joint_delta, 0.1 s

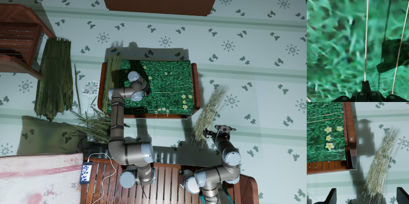R joints -73 -53 -111 -77 80 16, 373 -310 439, 50 -2 -86, -3 -100 0, 88. L joints -80 -115 -75 -83 70 -80, 679 128 228, 0 -35 -94, 100 0 0, 1. Camera 232 66 1497, 27 2 -96, 8 -100 0

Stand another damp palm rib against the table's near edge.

L495516502502497536499
